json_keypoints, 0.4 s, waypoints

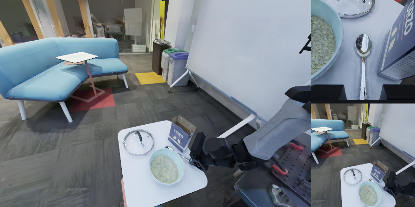R 357 286 18, 68 24 -69, 44 -89 14, 12. Camera 223 640 567, 66 -48 -58, -53 -84 9
{"arm": {"points": [274.8, 257.4, 100.6, 349.6, 300.0, 15.5, 364.0, 271.3, 19.9]}}

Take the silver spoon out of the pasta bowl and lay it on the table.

{"arm": {"points": [281.8, 259.2, 95.9, 362.6, 295.4, 14.3, 371.0, 277.4, 17.1]}}
